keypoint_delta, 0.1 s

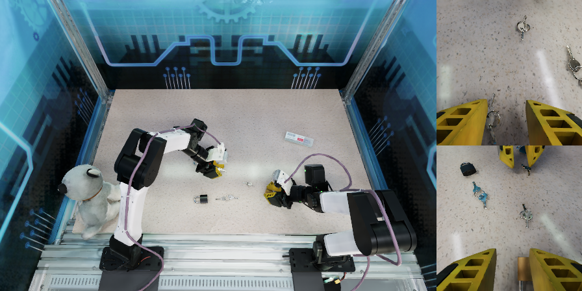R 176 896 390, -79 53 31, 40 6 92, 29. L 1 915 489, 68 71 -21, -20 -9 -97, 36. Camera 938, -1 83 55, 100 1 0

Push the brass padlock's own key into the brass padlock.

R482490521513512520512507505 L536484478522481504523474514
